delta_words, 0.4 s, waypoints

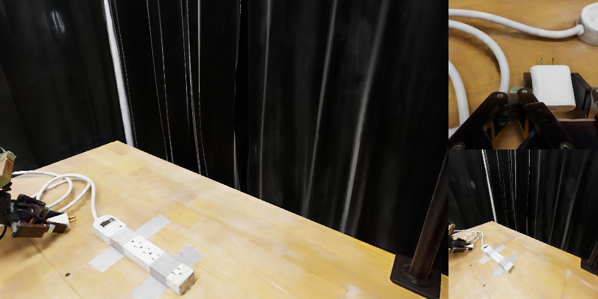R -396 433 511, 64 63 43, 56 -1 -83, 46. Camera 451, 0 43 90, 100 0 0

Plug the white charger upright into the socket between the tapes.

R left 2 down 3 away 1 tipaway 0 close 43
